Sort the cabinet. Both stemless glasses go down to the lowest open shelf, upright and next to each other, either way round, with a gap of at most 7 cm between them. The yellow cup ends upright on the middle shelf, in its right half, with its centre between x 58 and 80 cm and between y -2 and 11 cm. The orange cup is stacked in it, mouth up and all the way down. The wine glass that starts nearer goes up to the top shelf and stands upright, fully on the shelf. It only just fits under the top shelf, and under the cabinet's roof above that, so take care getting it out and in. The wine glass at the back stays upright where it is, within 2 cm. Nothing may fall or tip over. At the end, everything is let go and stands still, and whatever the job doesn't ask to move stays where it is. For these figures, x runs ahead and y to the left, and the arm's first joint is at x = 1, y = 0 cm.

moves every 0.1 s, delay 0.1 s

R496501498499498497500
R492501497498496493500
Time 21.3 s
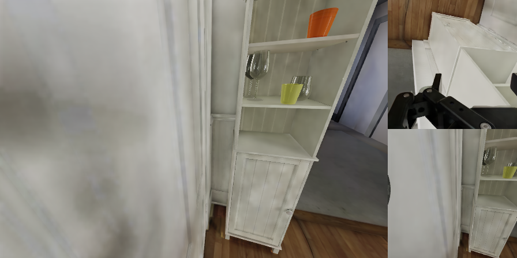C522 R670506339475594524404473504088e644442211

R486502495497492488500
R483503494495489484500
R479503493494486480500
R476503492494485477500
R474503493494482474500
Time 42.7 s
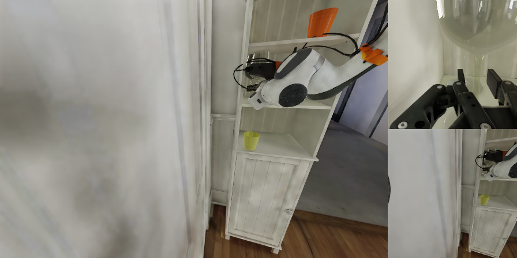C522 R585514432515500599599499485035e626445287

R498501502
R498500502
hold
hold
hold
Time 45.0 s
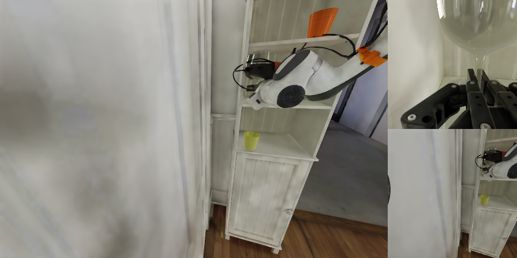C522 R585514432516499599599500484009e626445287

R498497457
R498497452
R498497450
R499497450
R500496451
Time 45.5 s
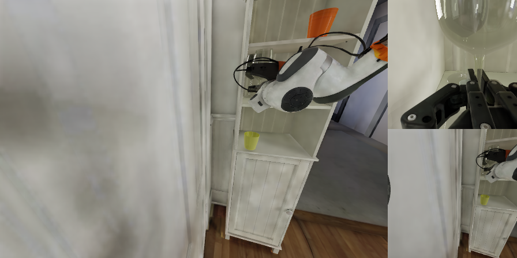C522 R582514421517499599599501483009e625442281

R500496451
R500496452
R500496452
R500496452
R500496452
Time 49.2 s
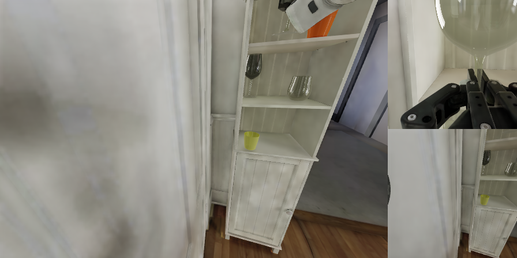C522 R579451381515486598599499485009e637436226

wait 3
R499501510500499501491
R497500519500498501491
R498501527
R498500532
R497502532
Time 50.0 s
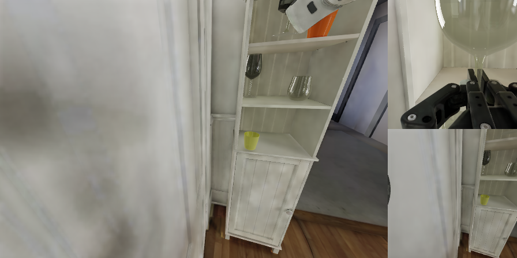C522 R580451384516487598599500484009e636436227

R496503531502498501491
R495503528503498501491
R495503526503497501491
R495502526502498500491
R496501526501498499491
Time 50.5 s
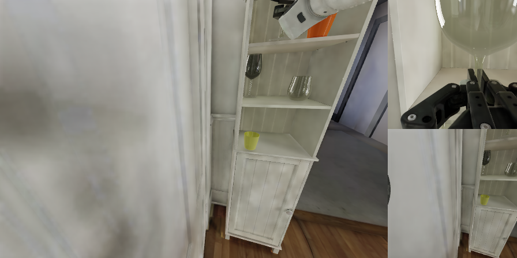C522 R582453393516488598599499484009e634434234

R496501527498498500491
R497503529496499501491
R498504532494499501491
R498505534491499501491
R497505536490499502491
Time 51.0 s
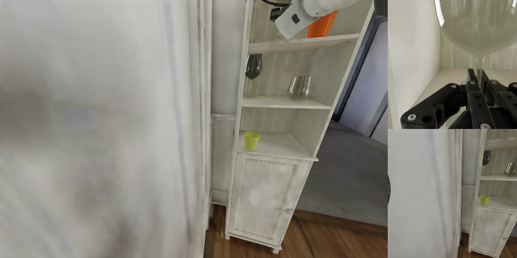C522 R583452400516491598599499484009e633434240

R497505537489499502491
R497505538491499501491
R497503537492499501491
R497502536496499500491
R496501535500498500491
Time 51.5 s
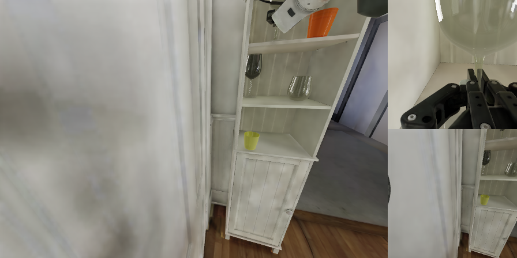C522 R585452411515503599599500485009e633434248

R496504526501499500491
R496506518
R496507509501500499491
R496505503
R496504502
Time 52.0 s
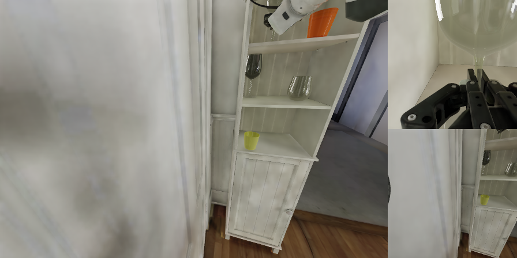C522 R586453417516504599599500484009e632434254

R497504501
R497504501
R496504501
R497504501
R497504502
R497504501
R497504501
R497504501
R498504501
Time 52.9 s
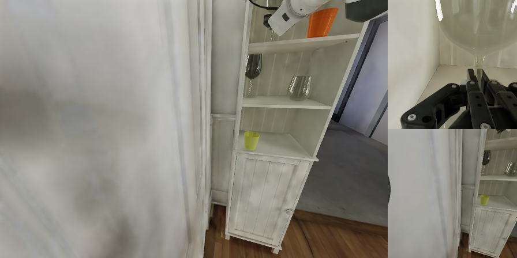C522 R586453417515503599599499485009e632434254

R498504500
R498504500
R498504500
R499504500
R499504500
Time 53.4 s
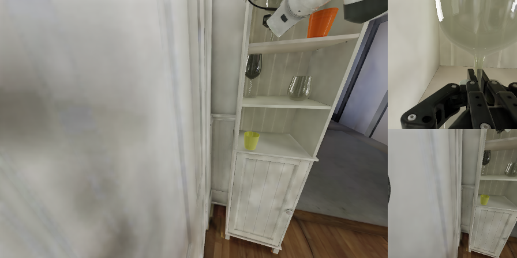C522 R586453417516502599599500484009e632434255

R499504500
R501504500499500500514
R502504499
R502504499499500500535
R502503499499500500533
R502499499499500500524
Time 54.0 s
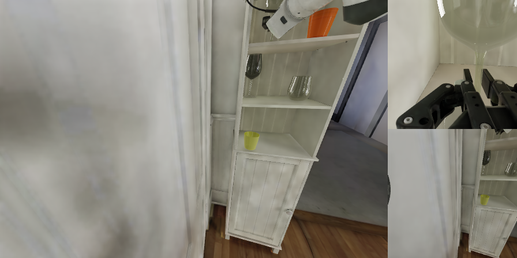C522 R586455417516503599599499484024e632434255

R503494499500500501515
R503494498500500501507
R503494498
R503494498
R503495499
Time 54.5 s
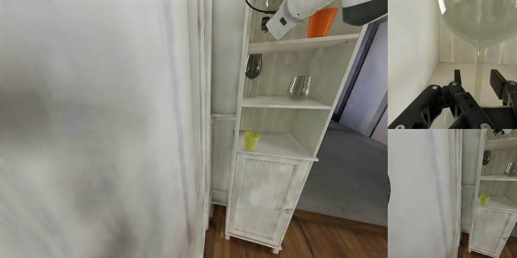C522 R586455417516503599599499484044e632434255

R502497499
hold
hold
R500502501
R502503489499501499500
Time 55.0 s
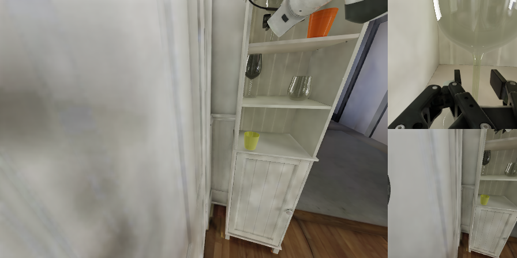C522 R586454417516503599599501484044e632434254

R504503478499503499500
R502503461500503498500
R500503446500503497500
R498502430501505497500
R499501420501507497500
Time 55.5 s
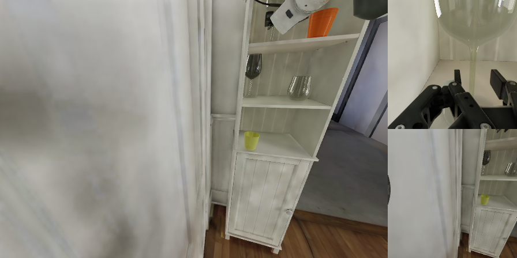C522 R585454409516505599599502484044e633434248

R503508420502510498540
R507514424503511499540
R518530444504511497540
R527542464505511496532
R537561479504512497523
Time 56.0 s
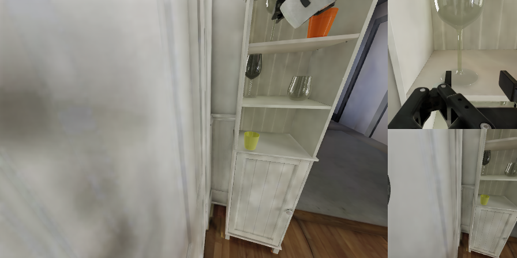C522 R584460384526503597597501474073e635435230

R542574487504512498515
R543579489505512498506
R542580490505512497500
R538572500504512498500
R533564510504512498500
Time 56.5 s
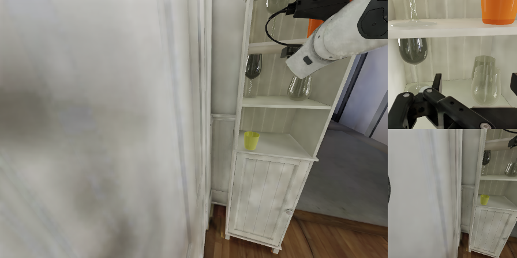C522 R599487379541504591591501459088e634435232

R533546532503513498500
R534533549502514497500
R532517561502514498500
R528505567502513498500
R519500558503510499500
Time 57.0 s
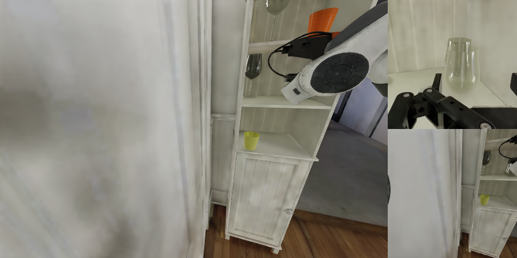C522 R615504388557504582582499443088e629434249

R511498545503507498500
R502496526503503498500
R496494511503500497500
R494492504503498497500
R495491502503498497500
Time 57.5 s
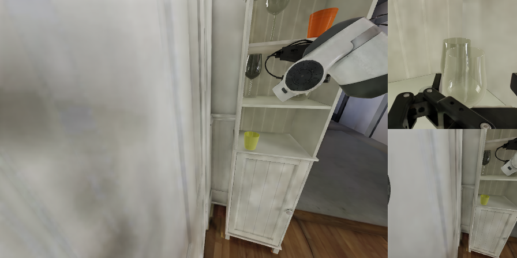C522 R621506399564505577577501436088e628435262

R495491502503498497500
R495491502503498497500
R495491502503498497500
R495491502503498497500
R496492501503499497500
R497493500502499498500
R497496500
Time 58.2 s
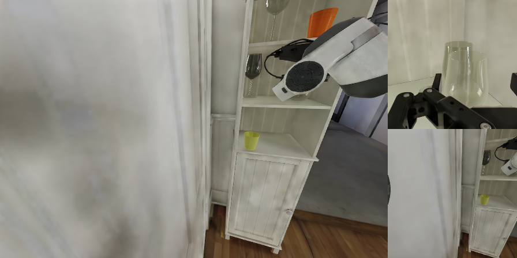C522 R620504400563503578578500437088e628435262

R498498500
hold
hold
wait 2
R503502508500498501500
R505504517501496501500
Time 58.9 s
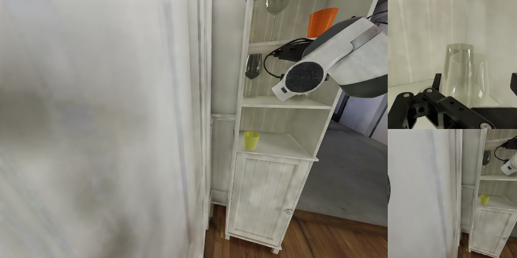C522 R620503400563502578578500437088e628435262

R515507528500494502500
R524512537499493502500
R530515540498495502500
R529517540498496502500
R523516537497498502500
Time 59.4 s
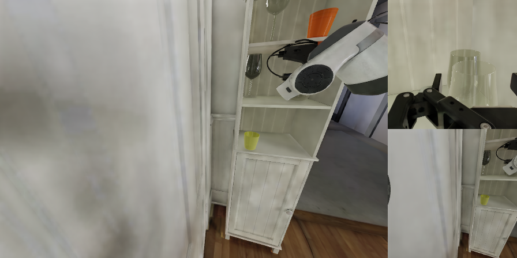C522 R626502408558499582582500442088e629436265

R518516535497498502500
R515514532497499502500
R514513530498499502500
R511512524
R509511518
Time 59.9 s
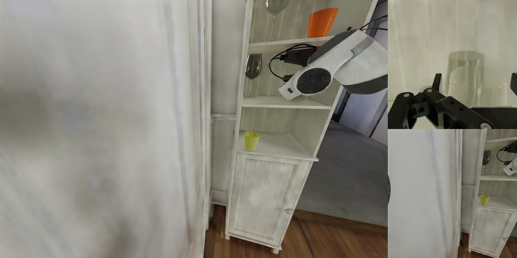C522 R633504417557499582582500443088e631437271

R506510510498500502500
R505508503
R503508501
R503508501
R503508501
R504508501
R504508501
R504507501
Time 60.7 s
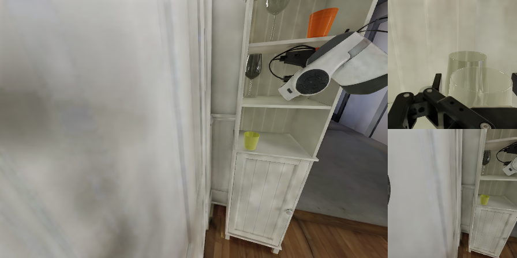C522 R634505419557500582582500443088e631438273

R504506501498501501460
R502504501499501501460
R501503501499501501460
R500503500499501500460
R500503500499500500460
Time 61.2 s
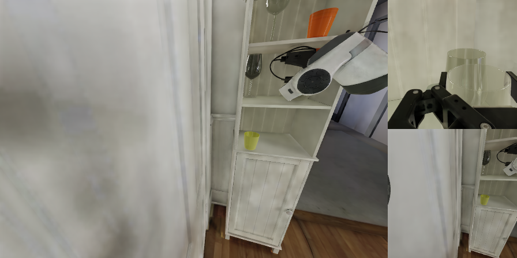C522 R635506419557501582582500443076e631438273

R500503500499500500460
R500503500
R500503500
R500503500
R500503500
R499499498498501501490
R497495496
R496492495
R494488494
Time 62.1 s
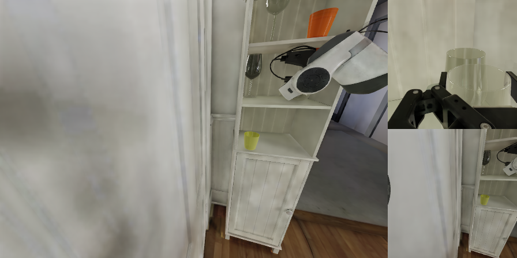C522 R635506419558502582582501442076e631438273

R494488496
R495488498501499498490
R495488498
R496488498
R496488498
R496488498
R496488498
R496488498
R496488498
R496488498
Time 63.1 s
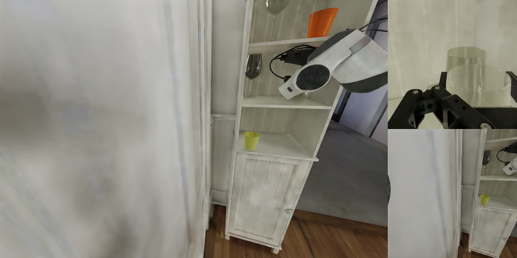C522 R635506419558504582582500442076e631438272

R498489498
R500491498
R501494498
R501497499
R501499499
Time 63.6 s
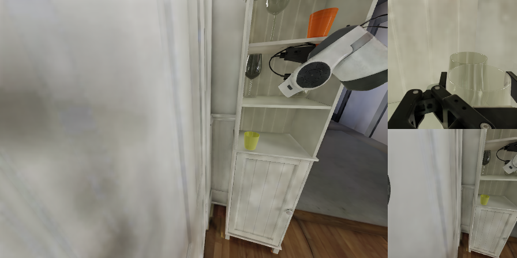C522 R634503419557503582582500443076e631437271

hold
R501502499
R500502499
hold
hold
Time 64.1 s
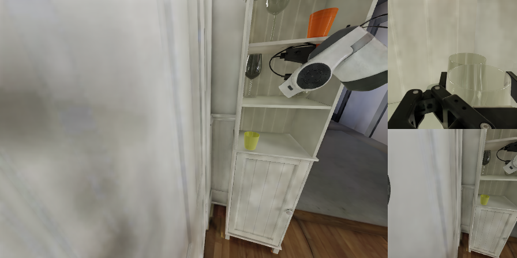C522 R634503418557502582582499443076e631437271

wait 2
R497499490500501500490
R493497480501502500490
R481497466
R472497454
R461498442
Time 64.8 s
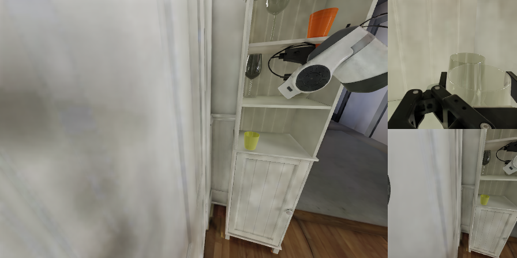C522 R630503414557500582582498443076e630437269

R454498434
R451498430
R451498429498502500490
R453502436498503501490
R455506442499503502490
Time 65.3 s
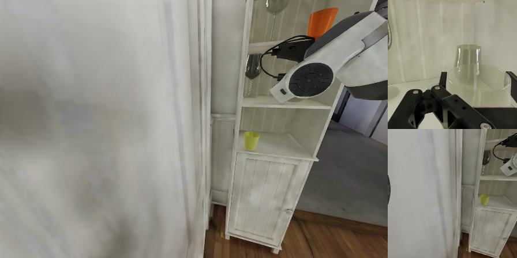C522 R609502392557499582582500443076e627435258

R464521452499503502490
R473535460498503501490
R488554477499503501490
R499570491
R507589501499504502490
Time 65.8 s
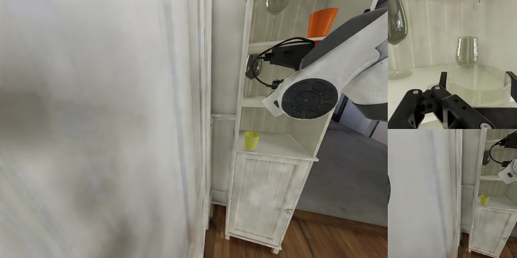C522 R596509375557497582582501443076e624436257

R510601506498505502490
R509607505499505501490
R509609503499505501490
R511600506499505501490
R514591510498505502490
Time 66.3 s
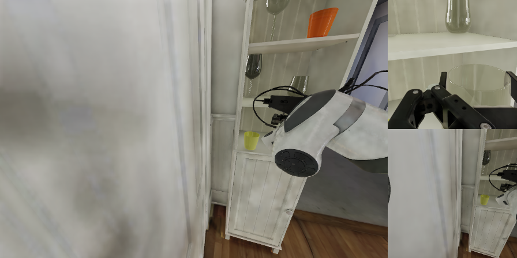C522 R602542373560498580580501440076e616444281

R523572524497505502490
R531556536496505501490
R540534548497506501490
R546521555497507502490
R550514559497507502490
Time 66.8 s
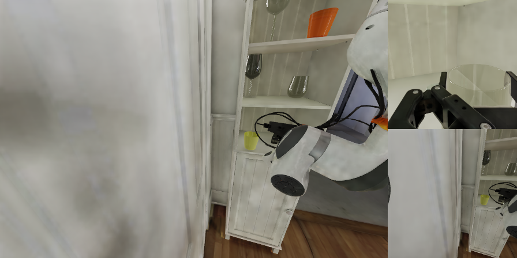C522 R612563381563499578578499437076e613456298

R551510560497506502490
R546511554496506501490
R542512549496505501490
R529519535498504501490
R519525525499503500490
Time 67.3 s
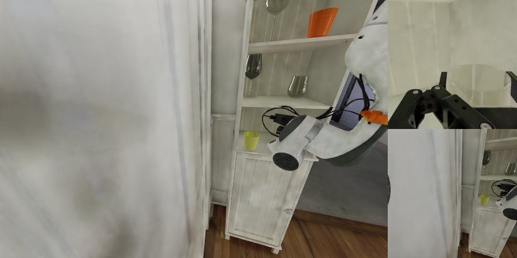C522 R630563399568499574574502432076e619459303

R509527513498503500490
R503527506498502501490
R502519502497502501490
R503512500497502501490
R503508501
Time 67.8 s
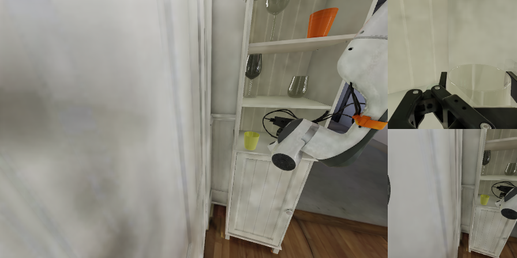C522 R633568403569500573573500431076e620462307

R503507501
R503507501
R503507501
R503507501
R503507501
R503507501
R504506501
R503505501
R503503500
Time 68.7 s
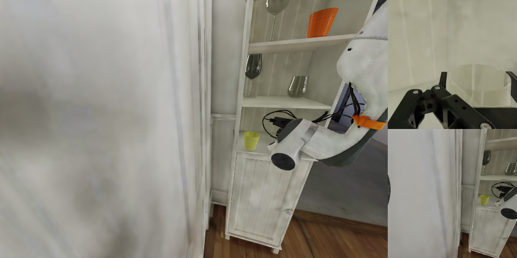C522 R633569403569501572572500431076e620463307

R501502500
R501502499
R501502499
R500502499
R500502499
R500502499500500500514
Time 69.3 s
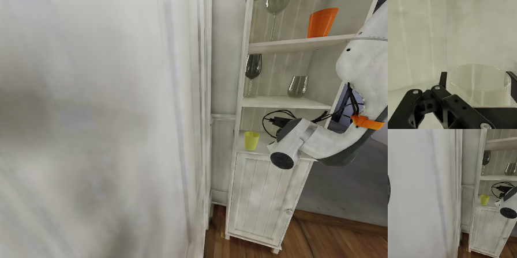C522 R634569403570501572572500430076e620463308

R500502499500500500513
R500502499500500500513
R500501499500499500507
hold
R500498500
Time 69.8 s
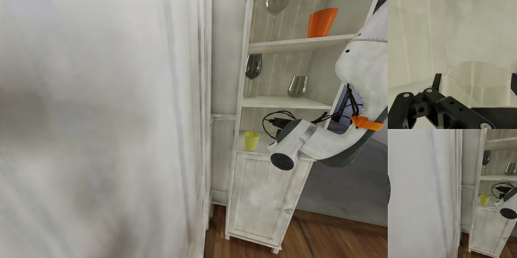C522 R634570403570502572572499430088e620463308

R500498501
R500498501
R500498501
R499498500
R499498500
R495494492
R491489484501500500500
R482486473
R473482462502500501500
R462480450503499500500
R455480441503497500500
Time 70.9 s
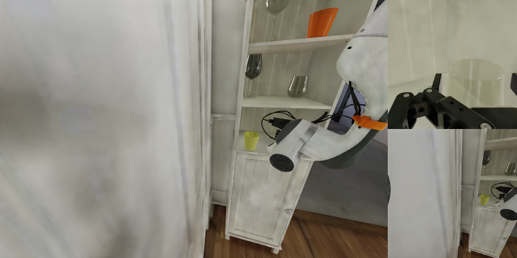C522 R629569398569503572572500431088e618462306

R453480438501495498500
R454480439500494497500
R460469450499494498500
R466460461499495500500
R475442478499498501500
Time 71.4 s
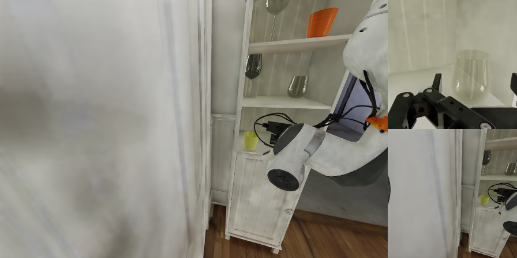C522 R610565381563503577577499437088e612456297

R481429491
R481416499
R479408501
R476405500
R474404499
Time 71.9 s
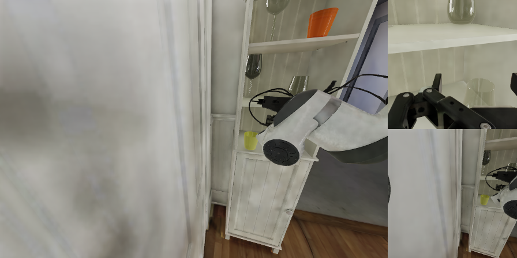C522 R600539381562503578578500438088e616444281

R477413502
R481423505
R494440519499505499500
R505453532500508498500
R523474545499512498500
